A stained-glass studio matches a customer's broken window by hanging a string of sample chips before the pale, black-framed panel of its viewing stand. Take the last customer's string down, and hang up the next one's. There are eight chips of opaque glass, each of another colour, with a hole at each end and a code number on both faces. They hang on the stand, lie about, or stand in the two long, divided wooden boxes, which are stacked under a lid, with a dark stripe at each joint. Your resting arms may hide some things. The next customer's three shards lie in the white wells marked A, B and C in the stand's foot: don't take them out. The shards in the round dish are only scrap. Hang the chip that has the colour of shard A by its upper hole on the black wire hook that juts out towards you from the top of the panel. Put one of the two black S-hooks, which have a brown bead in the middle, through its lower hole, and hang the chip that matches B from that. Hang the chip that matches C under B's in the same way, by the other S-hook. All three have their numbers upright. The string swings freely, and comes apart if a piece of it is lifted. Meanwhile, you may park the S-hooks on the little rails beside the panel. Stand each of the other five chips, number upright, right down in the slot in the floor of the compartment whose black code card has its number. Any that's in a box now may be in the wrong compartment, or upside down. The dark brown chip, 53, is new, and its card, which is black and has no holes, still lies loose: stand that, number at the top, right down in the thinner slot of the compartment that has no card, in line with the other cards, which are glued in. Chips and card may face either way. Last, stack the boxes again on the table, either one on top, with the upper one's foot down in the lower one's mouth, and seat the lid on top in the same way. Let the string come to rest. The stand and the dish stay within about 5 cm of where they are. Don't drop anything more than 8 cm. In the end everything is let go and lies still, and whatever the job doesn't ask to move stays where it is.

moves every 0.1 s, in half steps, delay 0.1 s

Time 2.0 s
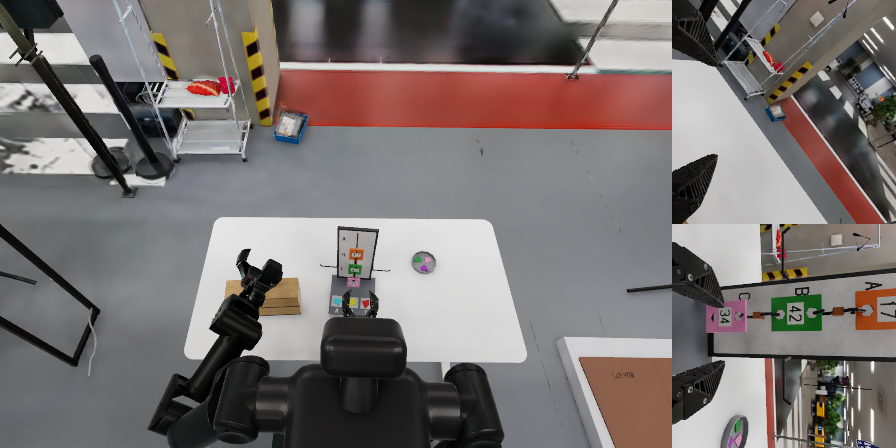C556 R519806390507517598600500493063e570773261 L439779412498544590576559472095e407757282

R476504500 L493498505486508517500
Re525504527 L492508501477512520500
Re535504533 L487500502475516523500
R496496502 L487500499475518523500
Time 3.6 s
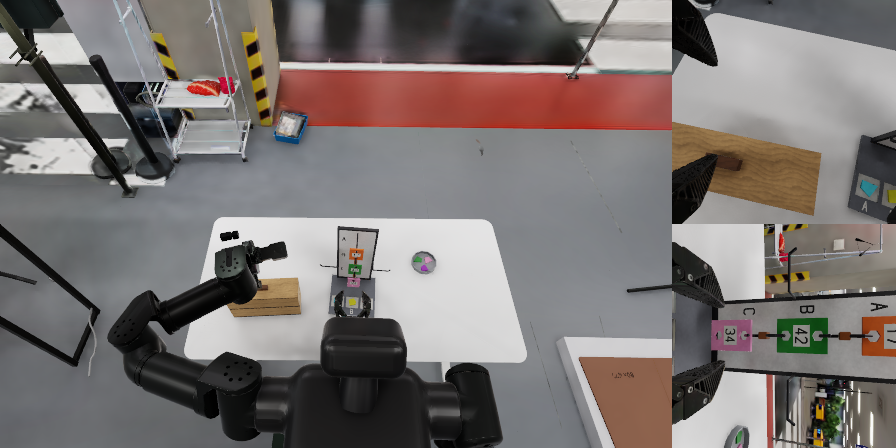C556 R518806390506517598600500493063e579774274 L437783395500596529521528406095e391716314

Re519498530 L501498477482510503500
R500496503 L503498481485508502500
R500500500 L504498474482510503500
L506498478483510501500
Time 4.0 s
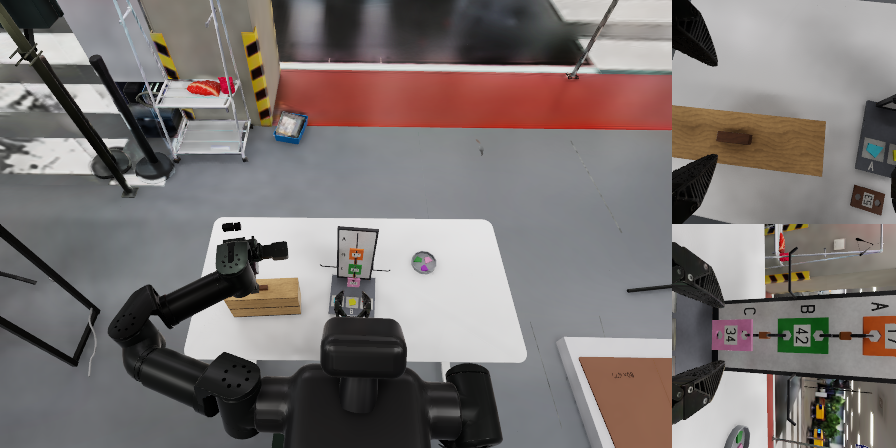C556 R518806390507517598600500493063e581773277 L437782388500599513512513402095e391713316

L503498484486508501500
Re514498523 L502500486489506501500
Re513496525 L503500487492506501500
L502500486492506501500
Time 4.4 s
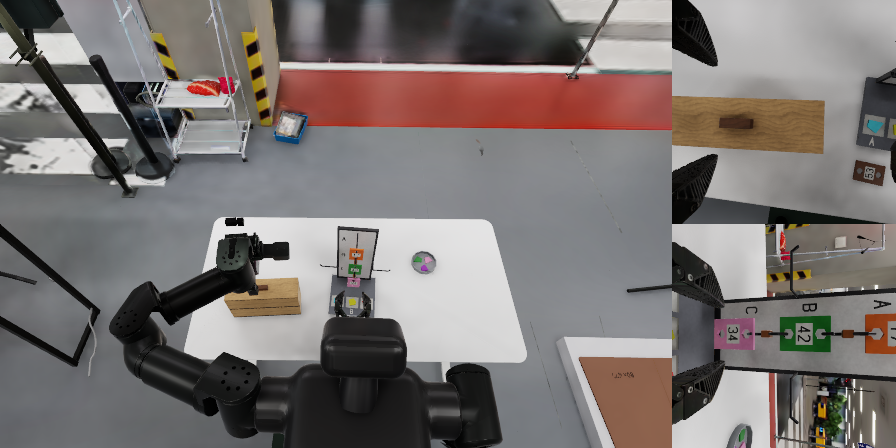C556 R518806390507517598600500493063e582773279 L438782385500600506508506400095e392713317

L502498486490506502500
L503498487490504502500
L502500494
Re507498514
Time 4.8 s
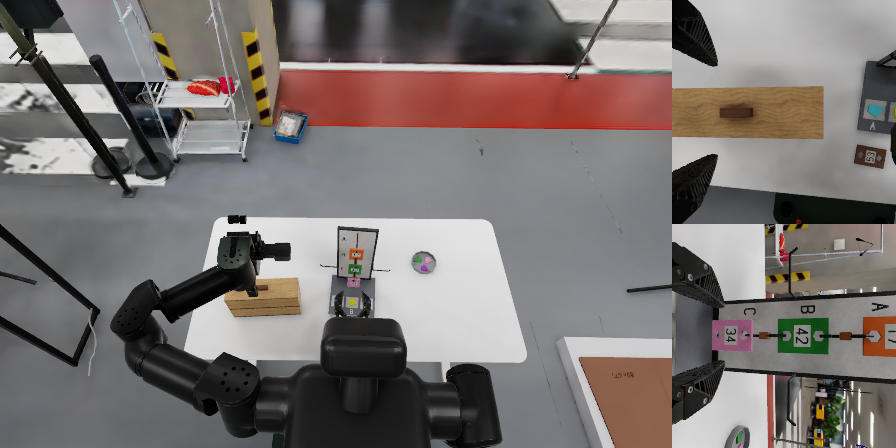C556 R518806390507517598600500493063e583773280 L439782383500600500505500400095e392712318

Re506498511
hold
hold
hold
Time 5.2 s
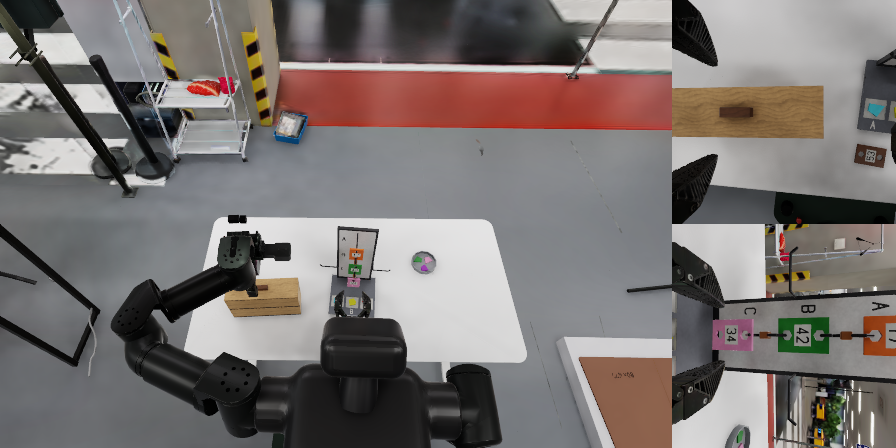C556 R518806390507517598600500493063e583773282 L438782383500600500505501400095e393713318

R501506520 L504528498
R503510540 L508556497
R505508555500504500500 L508570491
R505506555 L504568490
R502502534 L501564493
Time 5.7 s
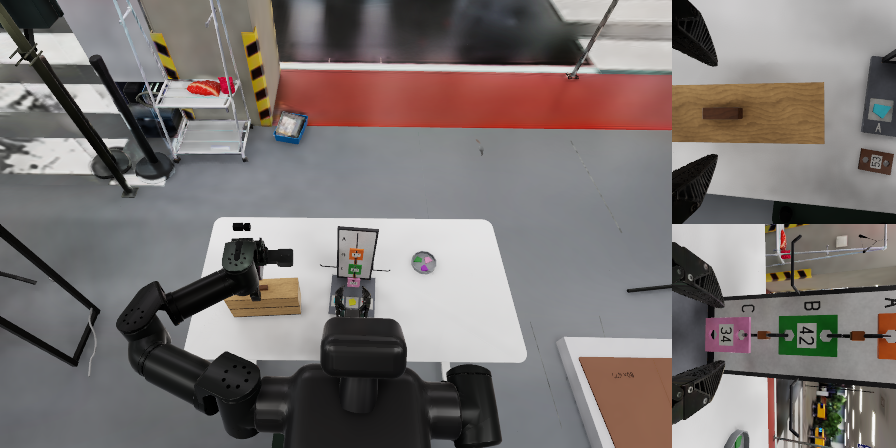C556 R518808398508518598600500492063e581773285 L439793383499600501505501400095e393716318

R504500514e506496524 L501562493
Re508496518 L502538494498498499460
L501514496498498499460
L500500500500500500460
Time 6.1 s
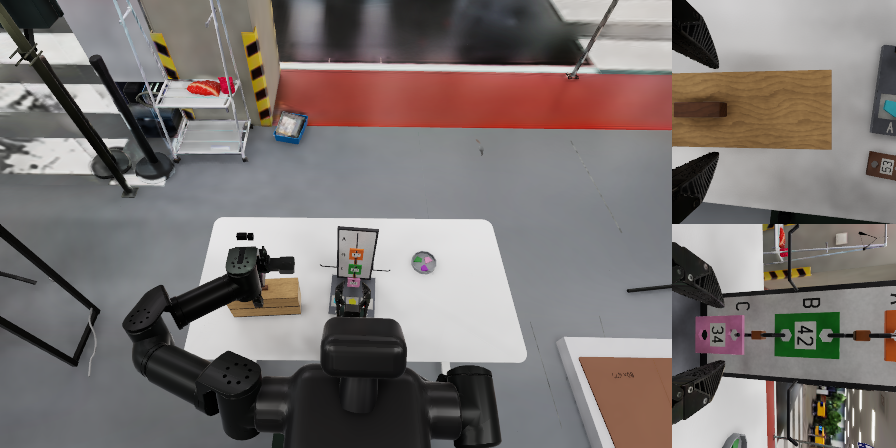C556 R518808400508517598600500492063e581773288 L439801382500600500506500400075e394719318

L500500500500500500460
L500500500500500500460
L501500498500500500460
L501500498500500500460
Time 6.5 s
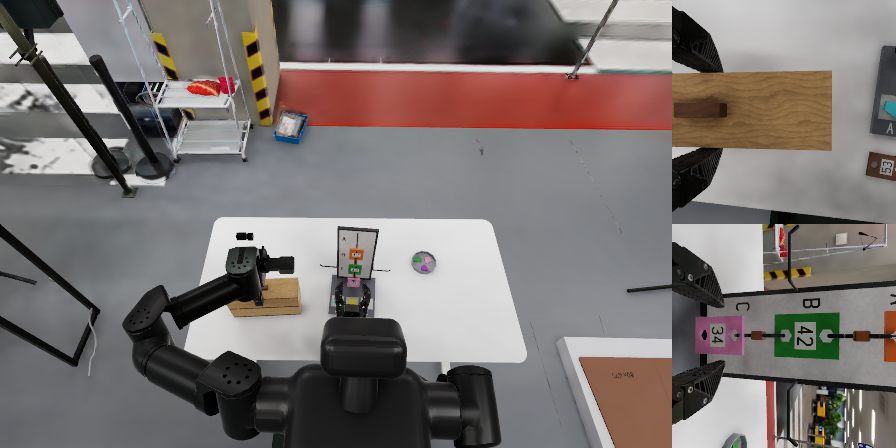C556 R518808400508518598600500492063e581773289 L439801382500600500506500400074e394719318

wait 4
L505484504
L506466508
L503468542
L496482571
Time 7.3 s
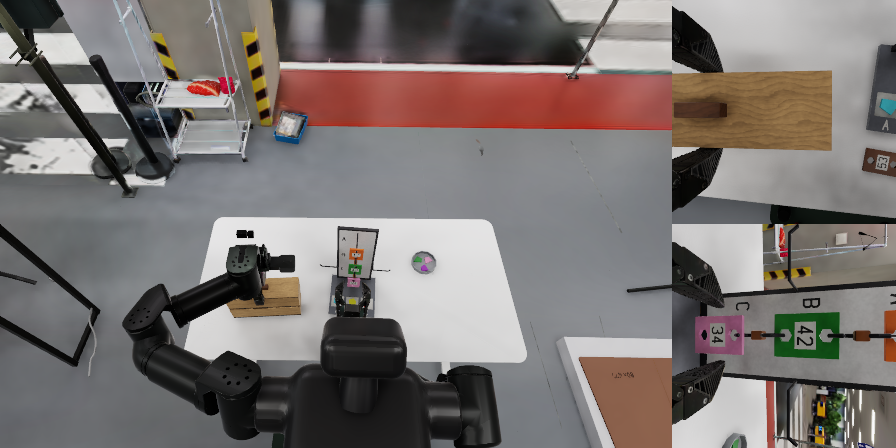C556 R518808400508517598600500492063e581773289 L441797384500600499505499400074e395719320

Re508496515 L493490563
Re510496516 L491492562
R496498502 L494494571501502498490
L493494581
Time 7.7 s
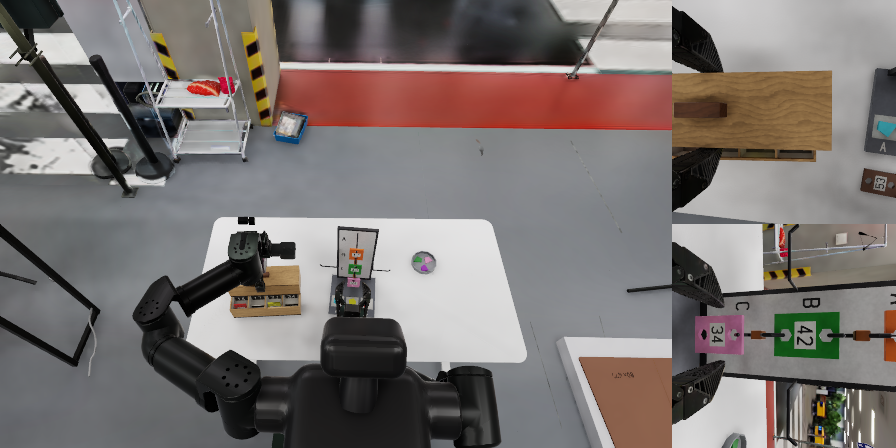C556 R518808400508517598600500492063e582772290 L440797398500600499503499400074e401720327

L492514570
L494536561
L494546550
Re510494516 L494550540
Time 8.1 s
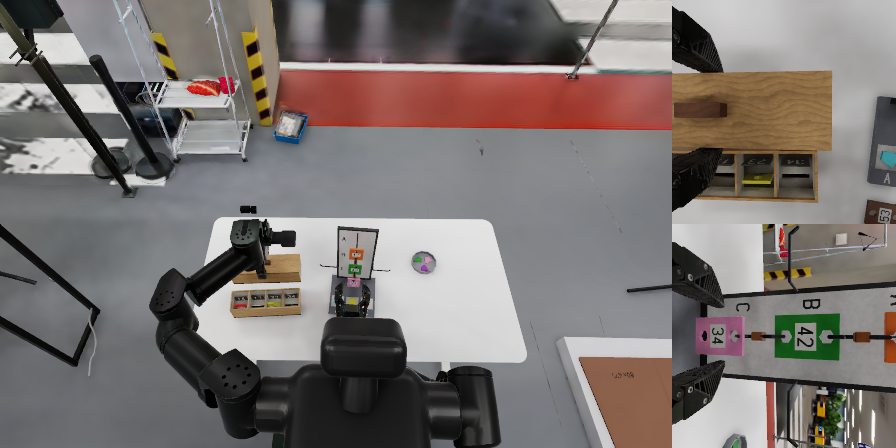C556 R518808400508518598600500492063e582772291 L439803408501600500503500400074e407723332

Re511494518 L495550530
L496544520
L496534517
L497520513
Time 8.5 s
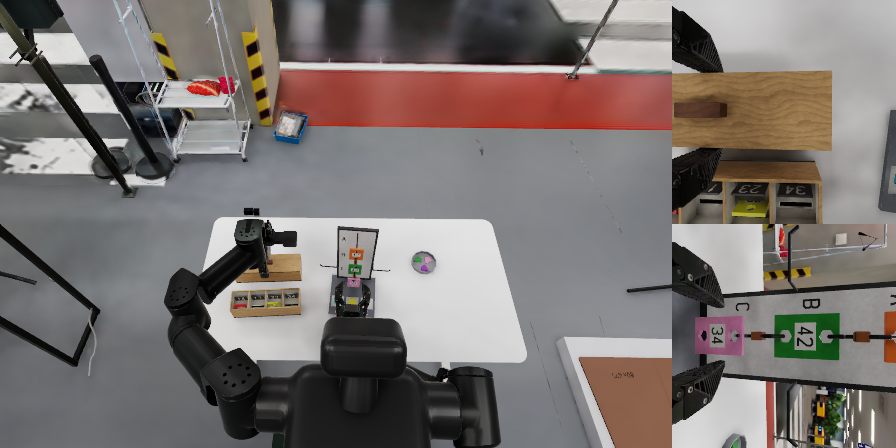C556 R518808400508517598600500492063e582772293 L439813413500600500504500400074e412726336

L498516511
L499516510
L498514509
Re508496515 L498512506
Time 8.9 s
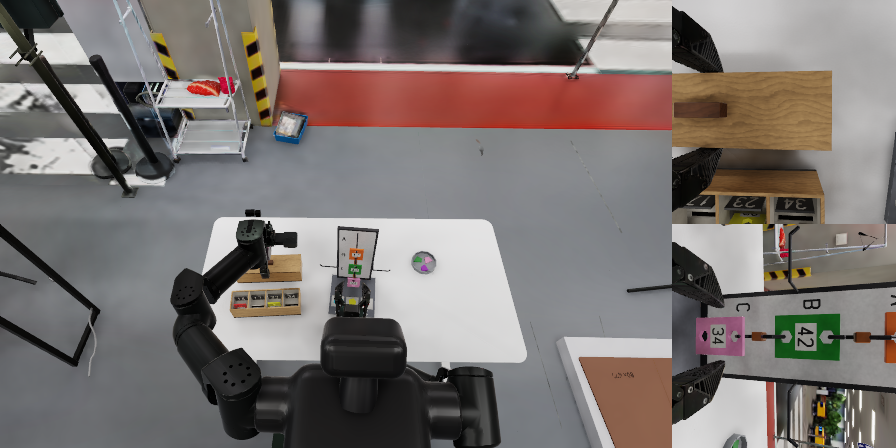C556 R518808400508517598600500492063e583771293 L439816414500600500504500400074e414728337

Re508494515 L498512506
L499512504
L499512504
L499508504
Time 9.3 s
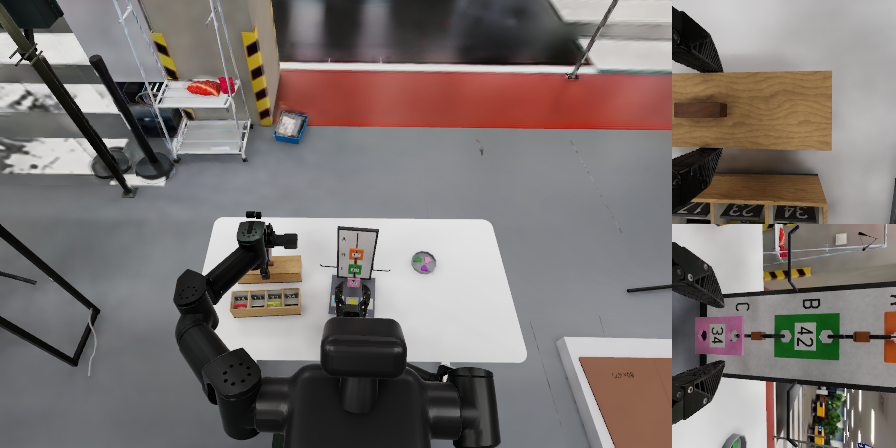C556 R518808400508517598600500492063e583771295 L439819415500600500504500400074e415729337

L499502504
hold
hold
hold
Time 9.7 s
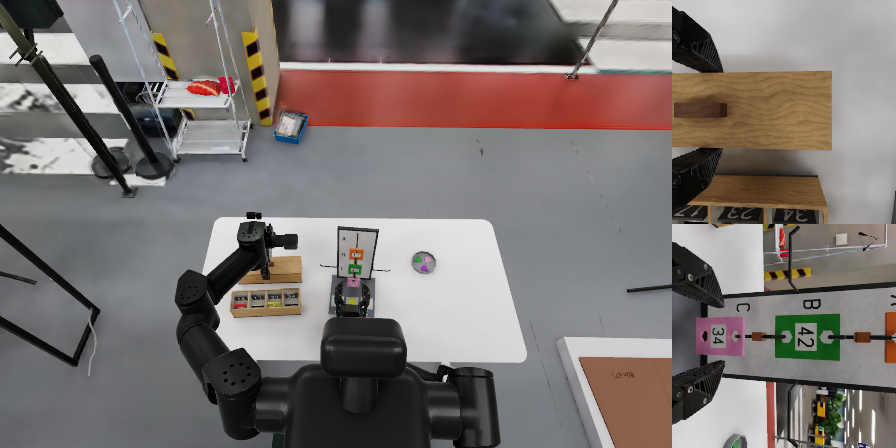C556 R518808400508517598600500492063e583771295 L439819415500600500504500400074e416729337

hold
hold
R503500500500500500460 L499498502502500501514
R503500500500500500460 L499498502502500501513
R503500500500500500460 L500500500500500500512
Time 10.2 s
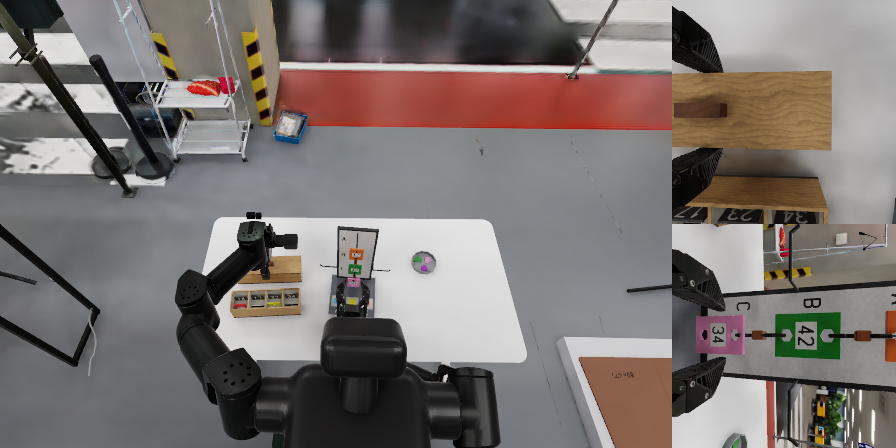C556 R519809400508517598600500492044e584771295 L439819415500600500504500400080e416729337

R500498500500500500460 L498502499500500500506
R500498494500500500460 L500478497
R499496489500500500460 L500454497
R498496485 L502444501500500500464
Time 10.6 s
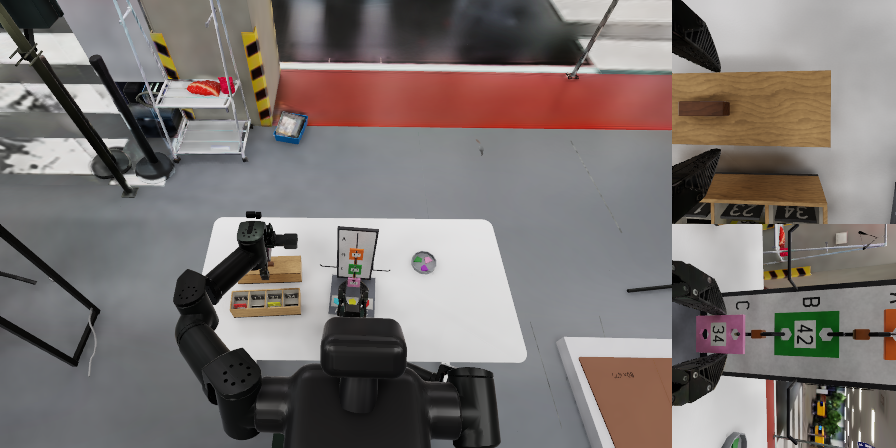C556 R519808400508517598600500491044e584771294 L438815415500600500504500400086e415728337

R496496483 L503446503500500500464
R496496486 L503468503500500500460
R499496489 L502488504502500501460
R499494492 L501500498500500500460
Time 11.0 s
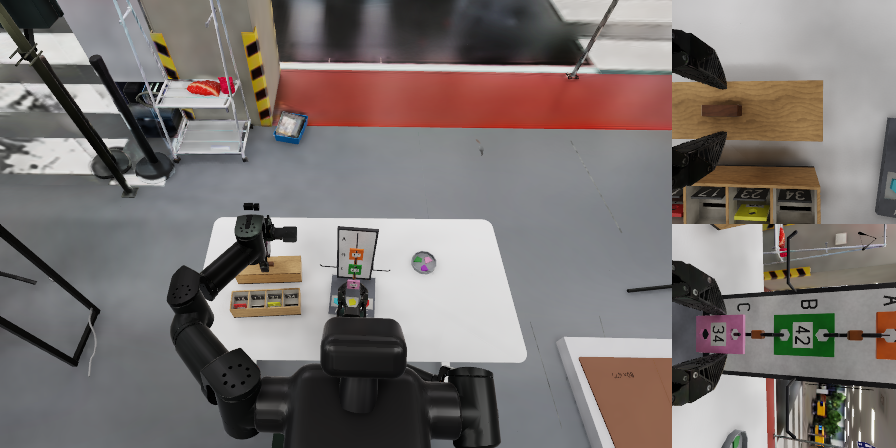C556 R518807397508517598600500492044e585771294 L439808415500600500505500400041e413725337

R500492494 L503502497500500500460
R500488494e510496506 L501502498500500500472
R500488494e510496506 L498502499500500500487
R497488492 L500482503500500500487
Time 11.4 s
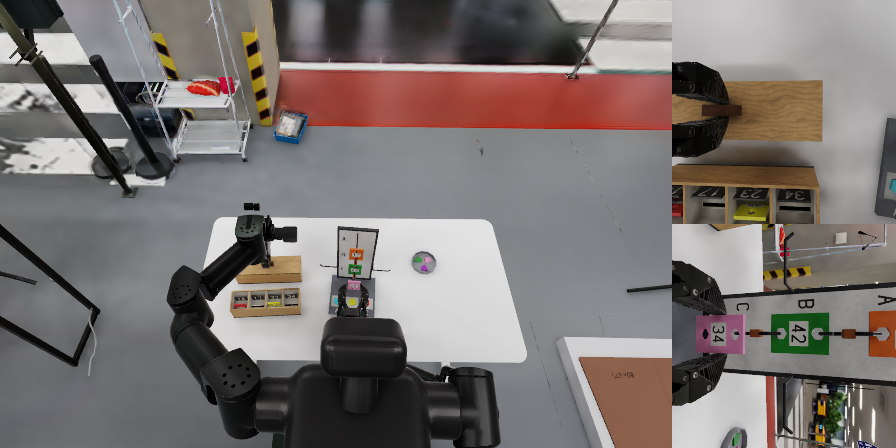C556 R519805396508518598600500491044e586771294 L439808415500600500504500400014e413725337

R498490487 L502462507500500500487
R495494482 L504446490
R493496478 L501442469
R493498481 L500454466
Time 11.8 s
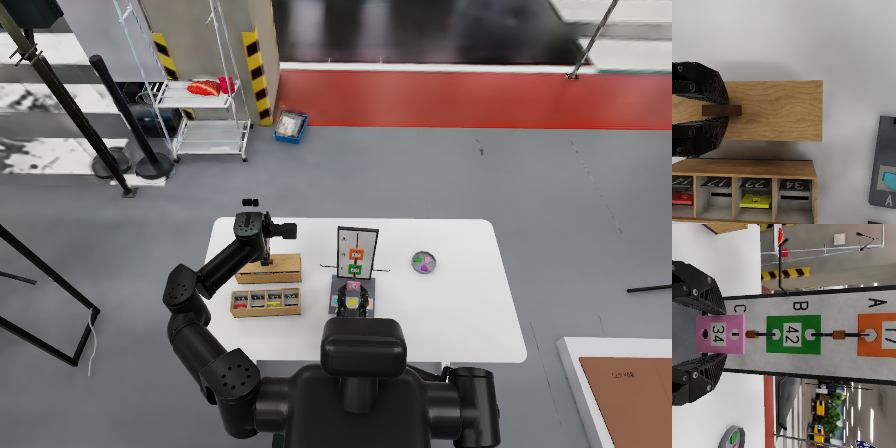C556 R518804393508517598600500491044e587770293 L439800412500600499505499400014e409723335

R485500484 L503472454
R473500485 L501486438
R466500484 L499494425
R479500487e482508484 L500496423
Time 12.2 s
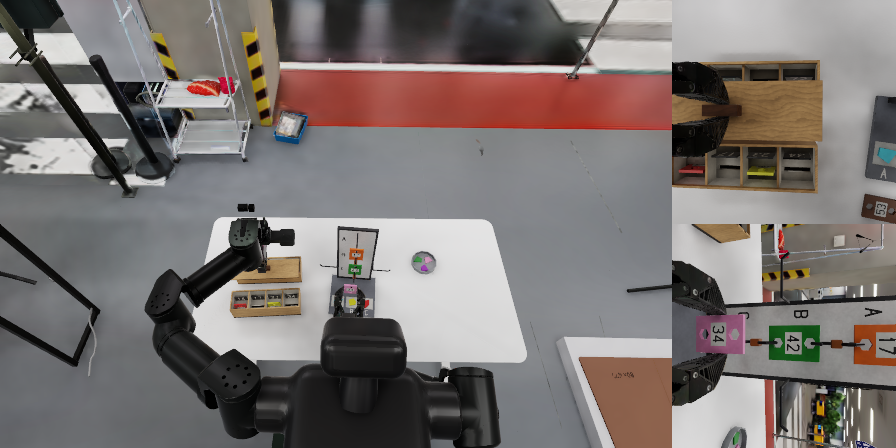C556 R514803391508517598600500492044e585771292 L438796401500600500505500400014e402721328

R492502493e492506482 L502498425
R501504498 L502500425
L503500454
L502500452
